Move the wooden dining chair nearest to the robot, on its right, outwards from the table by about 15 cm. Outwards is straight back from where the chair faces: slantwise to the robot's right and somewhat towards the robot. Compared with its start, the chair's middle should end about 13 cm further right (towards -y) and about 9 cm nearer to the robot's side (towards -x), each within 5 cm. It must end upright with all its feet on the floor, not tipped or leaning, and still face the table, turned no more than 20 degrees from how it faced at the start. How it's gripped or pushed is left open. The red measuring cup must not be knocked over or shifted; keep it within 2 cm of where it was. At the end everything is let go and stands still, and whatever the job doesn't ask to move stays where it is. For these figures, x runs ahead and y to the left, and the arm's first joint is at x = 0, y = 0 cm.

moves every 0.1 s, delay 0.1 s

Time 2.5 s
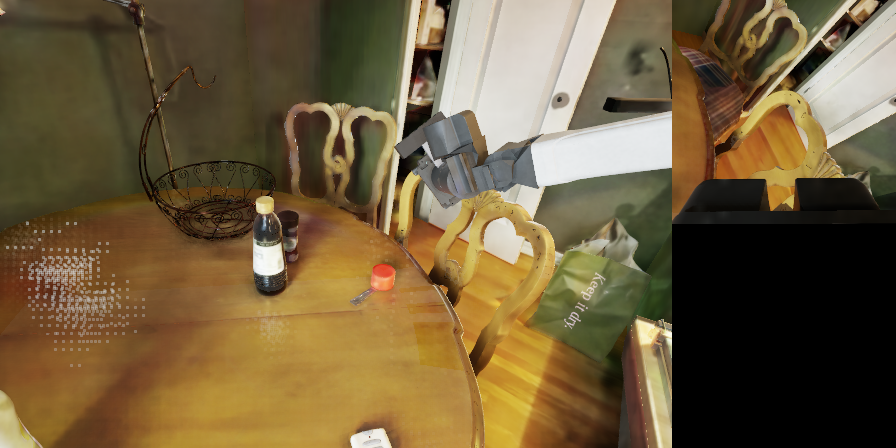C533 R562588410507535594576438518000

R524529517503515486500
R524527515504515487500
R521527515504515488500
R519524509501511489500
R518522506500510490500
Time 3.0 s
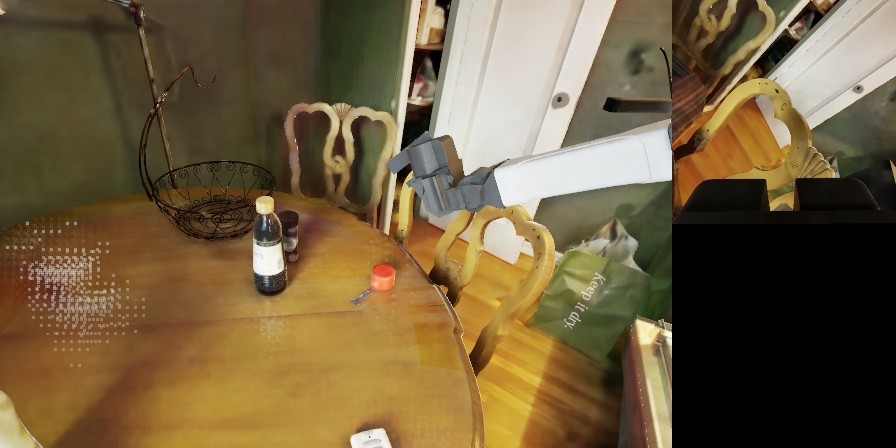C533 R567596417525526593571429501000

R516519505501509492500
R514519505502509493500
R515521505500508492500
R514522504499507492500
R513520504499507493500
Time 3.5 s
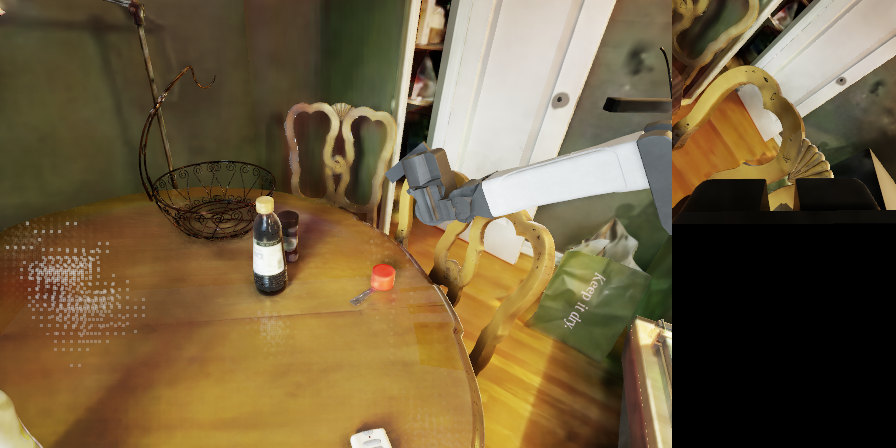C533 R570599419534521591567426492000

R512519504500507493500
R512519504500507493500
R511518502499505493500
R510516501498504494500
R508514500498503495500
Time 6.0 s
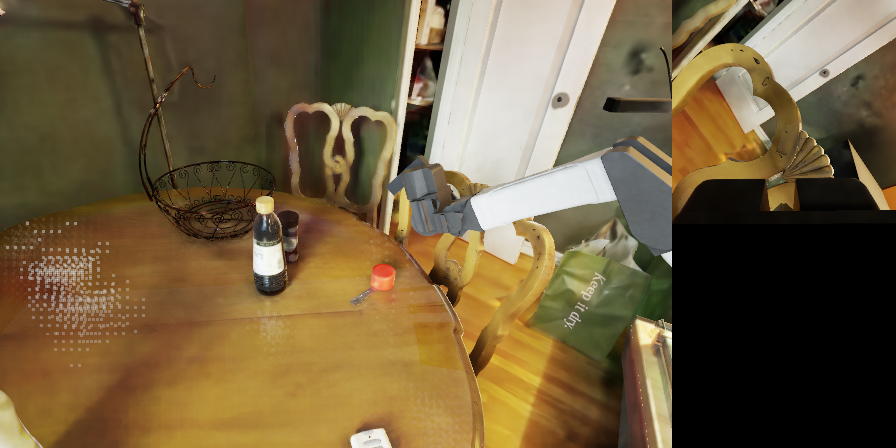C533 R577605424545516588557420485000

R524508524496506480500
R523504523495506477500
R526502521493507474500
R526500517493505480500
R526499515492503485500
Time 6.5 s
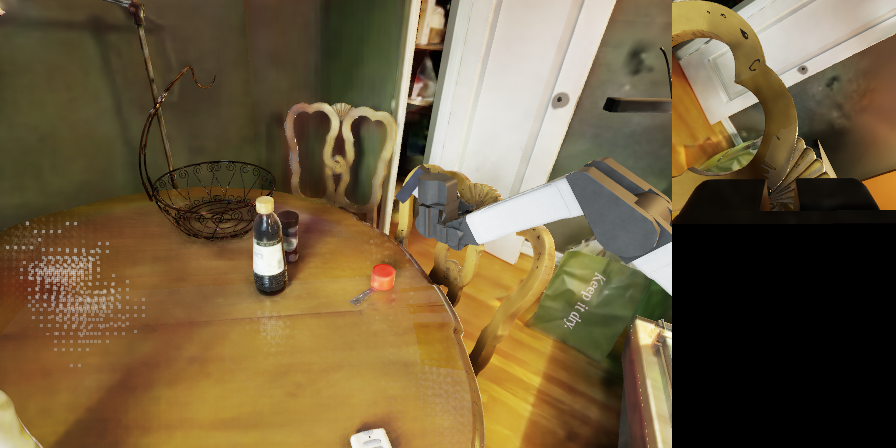C533 R589609434554506584538410481000

R523498512495503492500
R523498511498504496500
R530499512500506498500
R536499513500508498500
R543500514500510498500
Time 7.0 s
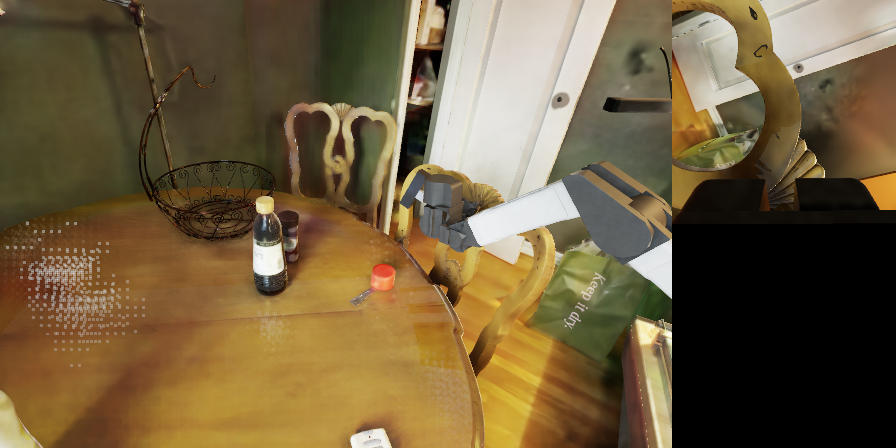C533 R592609435556505583529405486000

R550500514500512498500
R553500516500512499500
R555500517500512499500
R556500517500511500500
R557501517500511500500
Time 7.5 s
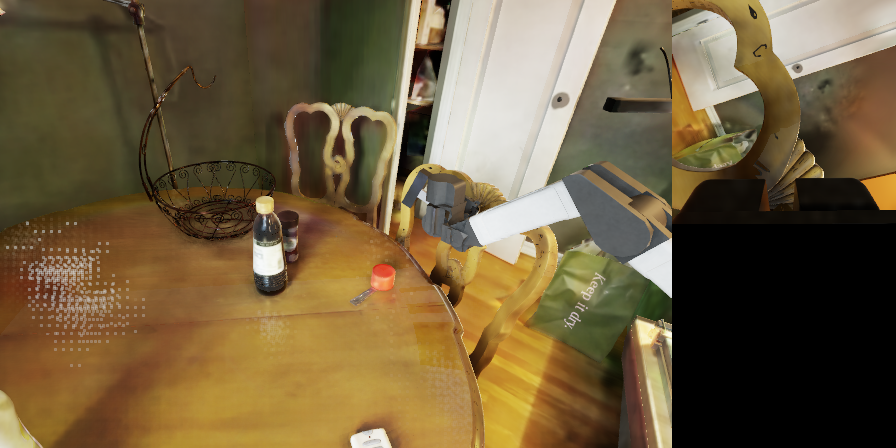C533 R594608437556504583528405486000

R558501517500511500500
R559501517500511500500
R560502517500511500500
R561502517500511500500
R561502517500511500500
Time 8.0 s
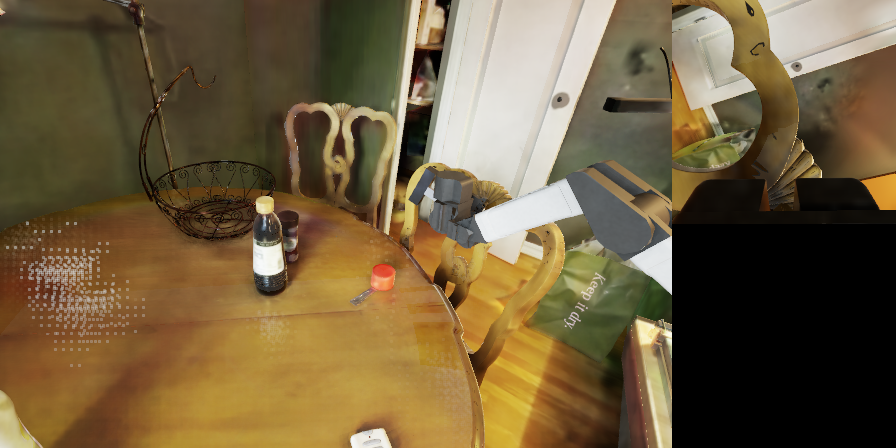C533 R598608440556504582528405486000

R561502517500511500500
R500500500500500500500
R500500500500500500500
R503500501
R503500501
R513500503500503500500
R523501505500505500500
R530500507500506500500
R538500508500508500500
R545500510500509500500
R552500511500511500500
R553500512500511500500
R555500514500511500500
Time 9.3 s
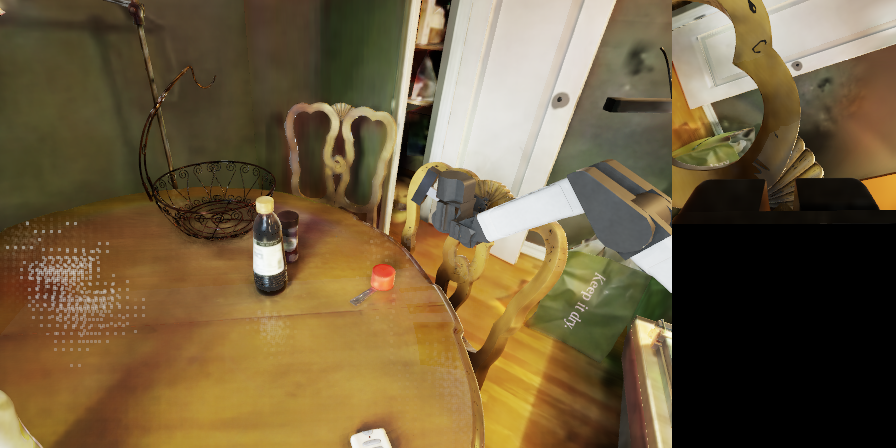C533 R600608440557504582527405486000

R557500515500511500500
R557500515500511500500
R557500515501511500500
R556500515501510500500
R555501514500510500500
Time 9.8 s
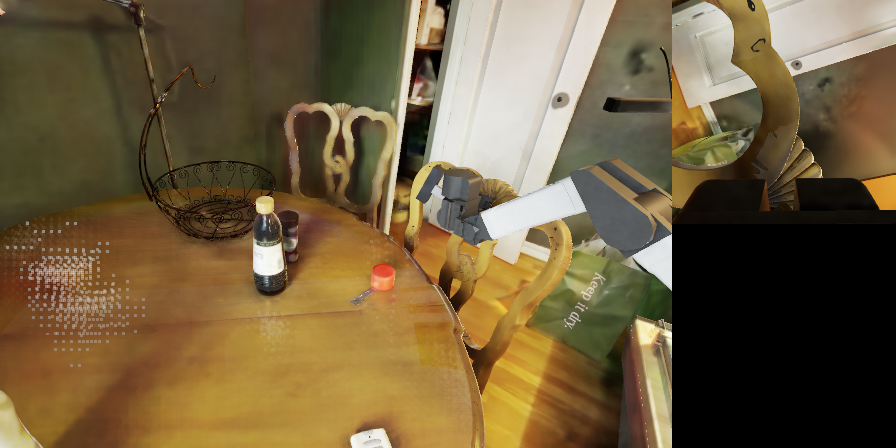C533 R603608443557504582527405486000

R554501513500510500500
R552501513500510500500
R552502513500510500500
R553502514501510501500
R554502514501510501500
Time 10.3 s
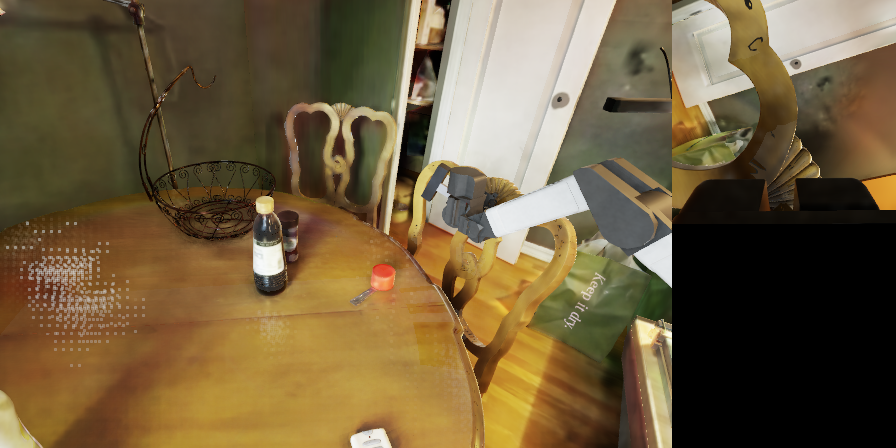C533 R607607445557504582527405486000

R554502515501510501500
R554502515501510501500
R554503515501510501500
R554503514501510500500
R553503514501510500500
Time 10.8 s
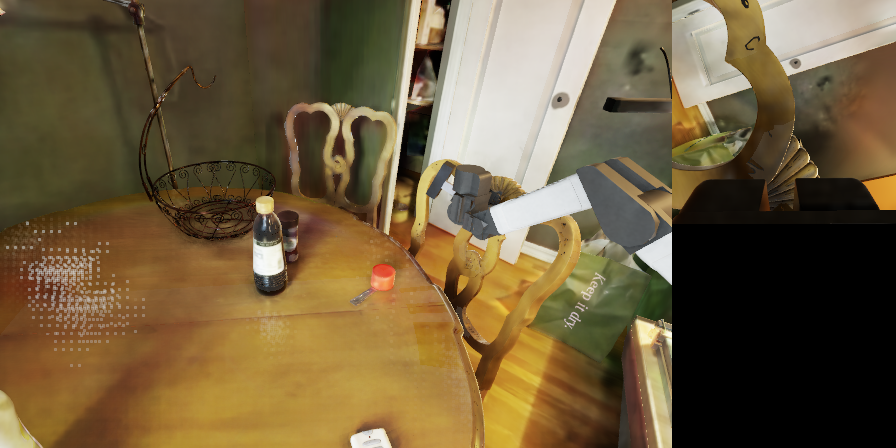C533 R610607447557504582527405486000

R552504514500510500500
R552504514500510500500
R552505514500509500500
R552505514501509501500
R553506514500509500500
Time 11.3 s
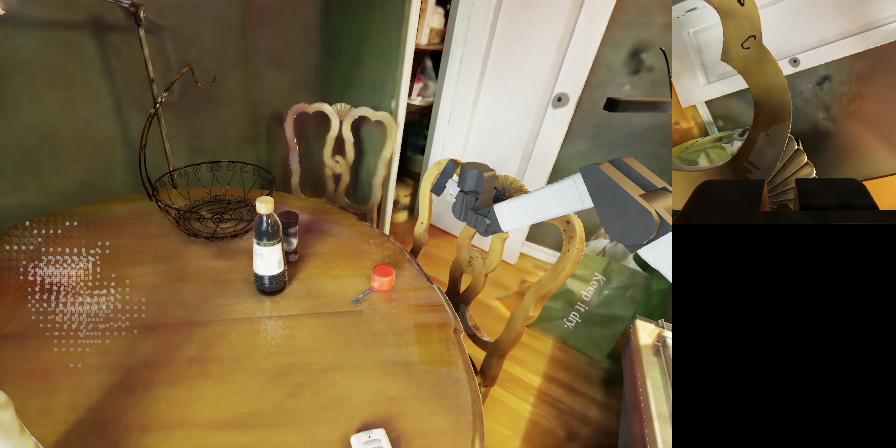C533 R613606449557504582527405486000

R553506514500509500500
R553506514500509500500
R553507514500509500500
R553507514500510500500
R554508513500510500500
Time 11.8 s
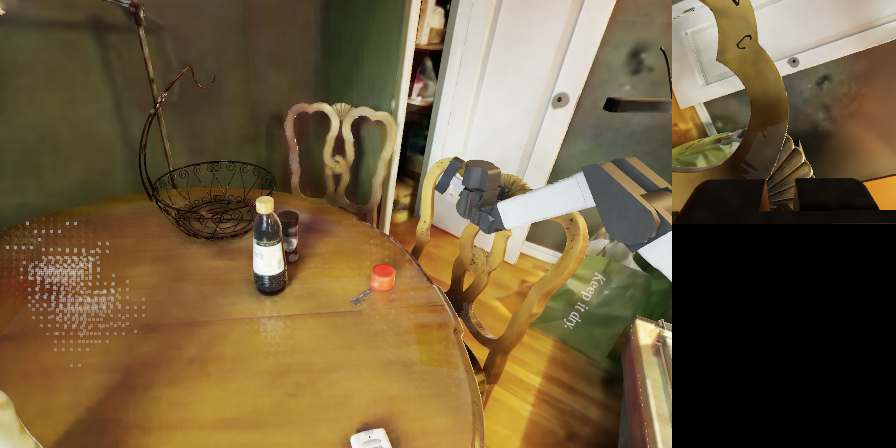C533 R616606452557504582527405485000

R553508513500509500500
R553508512499509500500
R553509512499509500500
R554509512500509500500
R554510512500509500500
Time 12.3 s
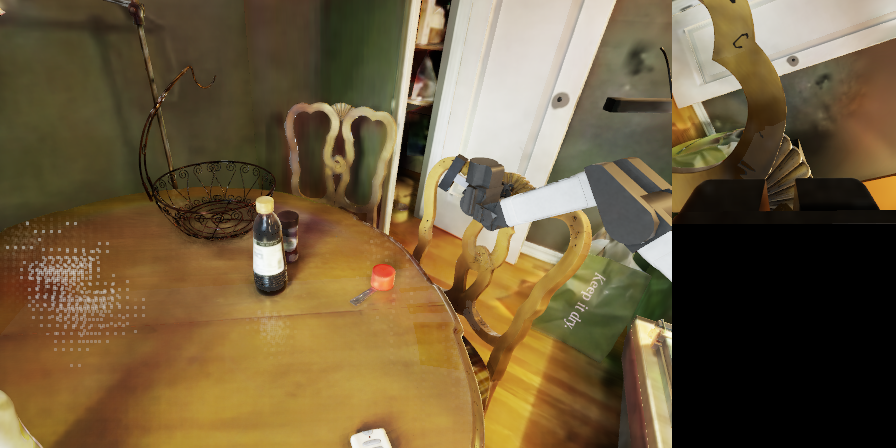C533 R619605454558504582527405485000

R554510512500509500500
R555510512500509500500
R555510512499509500500
R555510512499509500500
R555511511499508500500
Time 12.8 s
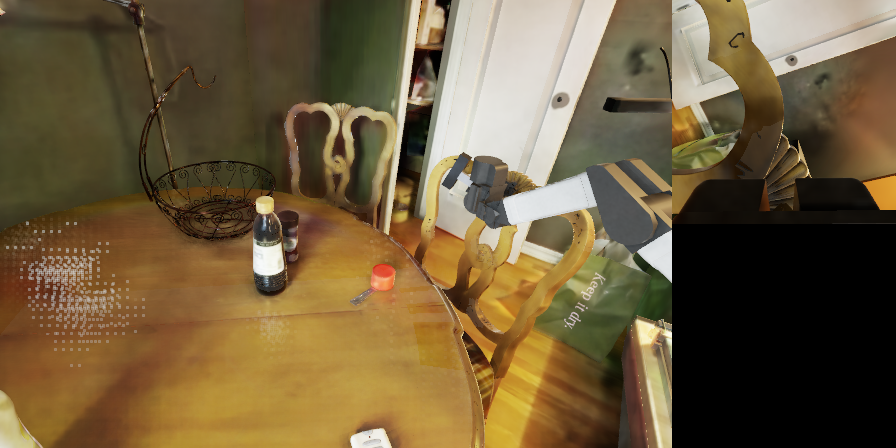C533 R622605456558503581527405485000

R555511511499508500500
R555511511499508500500
R556511511499509500500
R556511511499509500500
R556512511499509500500
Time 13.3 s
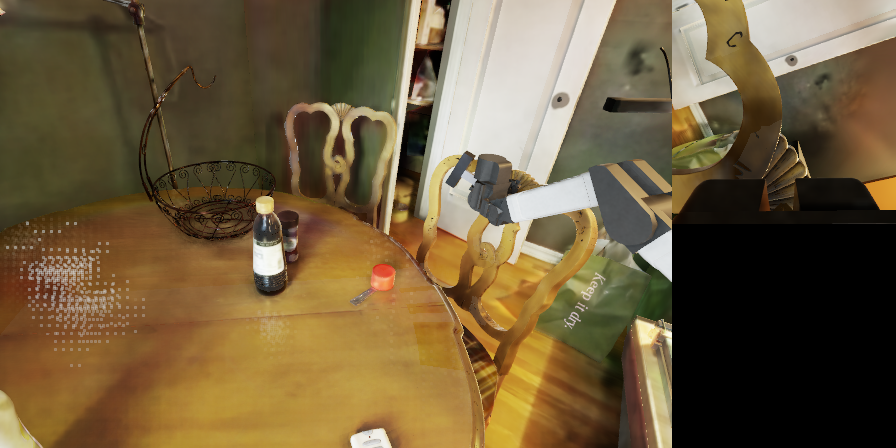C533 R624605459558503582527405485000

R544513508499507500500
R534514506499505500500
R527515505499504501500
R522515504499503501500
R519515504
R516515504499502500500
R513516504
R511516504498501500500
R508516504
R505516504499500501500
R505516504
R505516504
R505516504
R505516504
R505516504
R505516504
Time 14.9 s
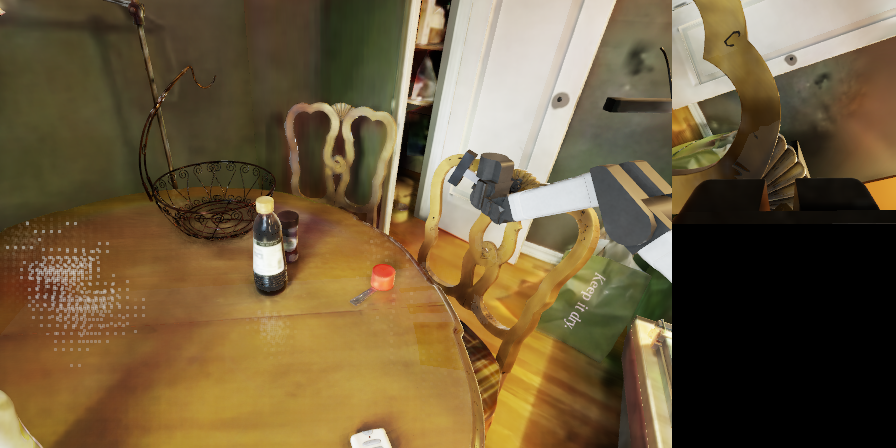C533 R626604460558503581527405484000

R505516503
R505515503
R506514503
R506512502
R507510502
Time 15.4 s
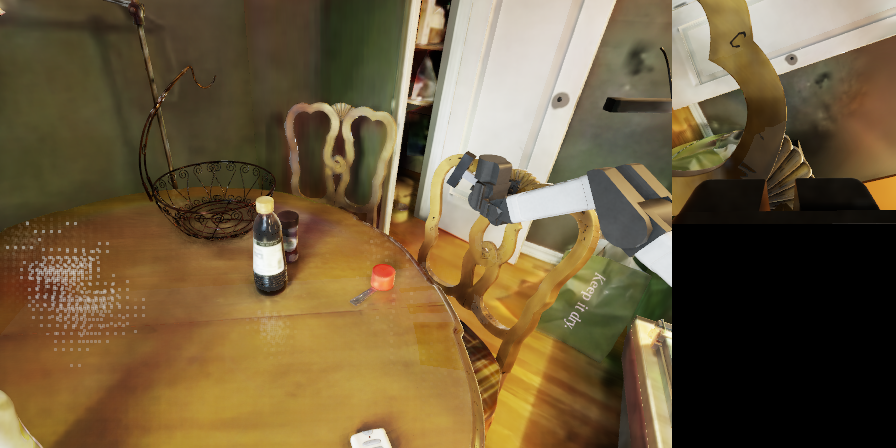C533 R625606460558503581527405484000

R507510502
R507510502
R507510502
R507510502
R506510502
R507510502
R507510502
R507510502
R507510502
R497504494499497504522
R487497487501494508522
R479490477501491513540
R471470471504490517540
R467449475510490518540
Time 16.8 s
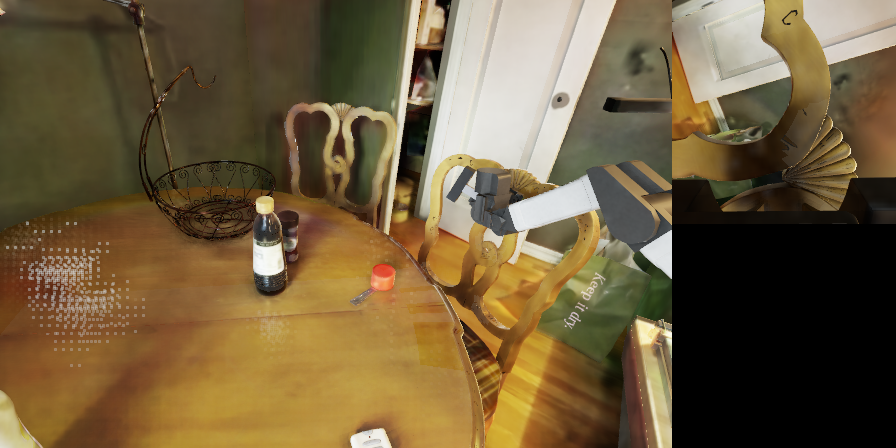C533 R625616455554514583531405495045

R463425478514488522519
R464429486514489518500
R464427482512487520500
R472432482510486518500
R477431481508486519500
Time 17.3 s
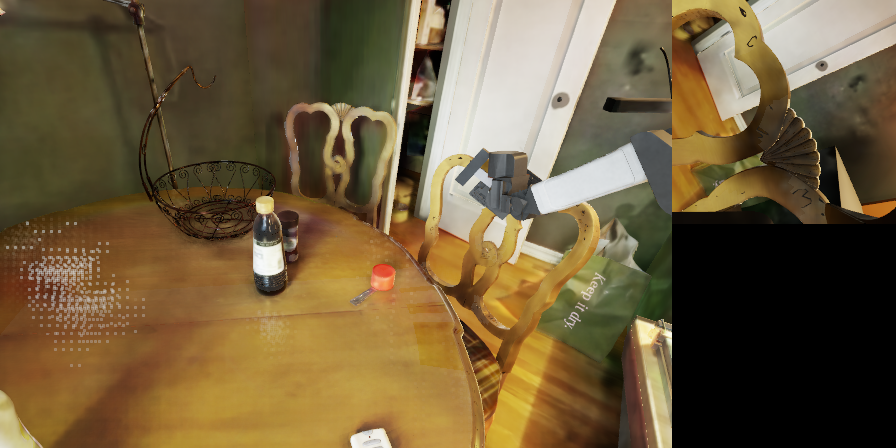C533 R621605447544520588549413496074

R478439489509489515500
R480449494510492511500
R482464495508494506500
R484474494505495504500
R485472494506496503500
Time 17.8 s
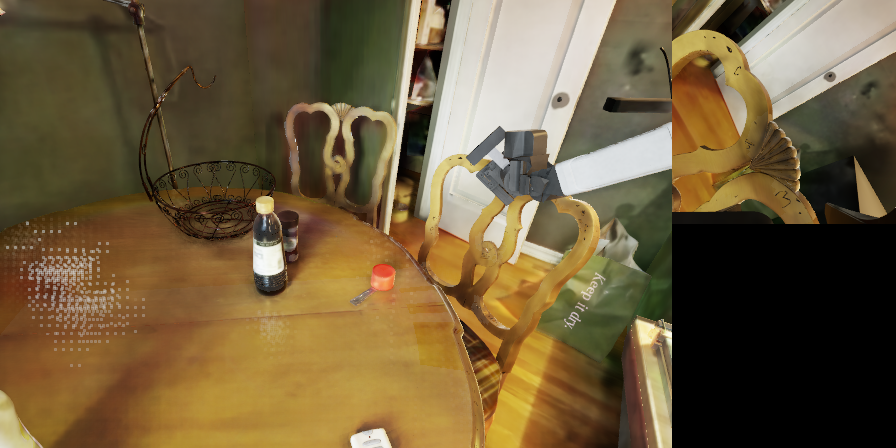C533 R618596444534523591560420498074

R486470494506497503500
R489470495506498502500
R490472496506498502500
R494480498504499502500
R499493498
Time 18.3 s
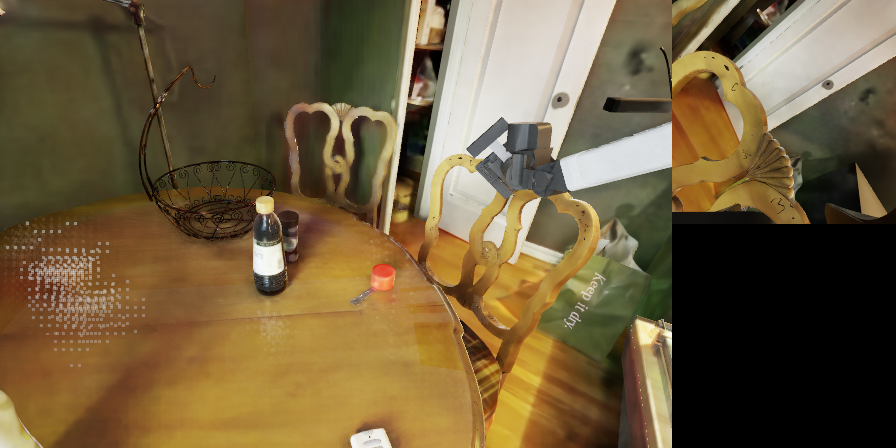C533 R615589443531519593562422496074

R501503500
R502506500
R502506500
R501506500
R501505500
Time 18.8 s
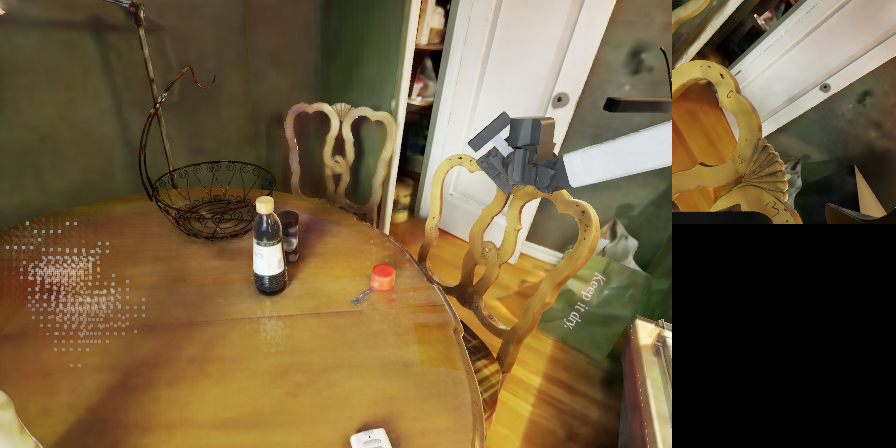C533 R615587443530518594563422495074

R502505500
R501504500
R501504500
R501504500
R501504500
R500504500
R500504500
R501504500
R501504500
R500504500
R500504500
R500503500
R500503500
R500503500
R500502500
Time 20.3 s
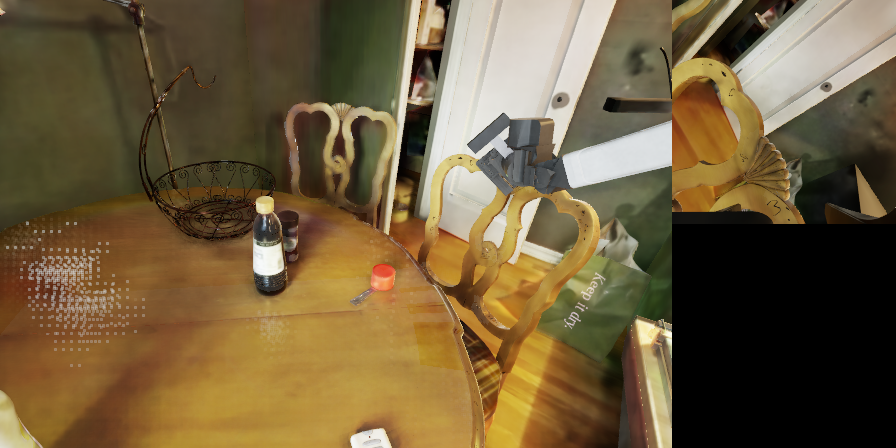C533 R615588443530519593563422495074

done
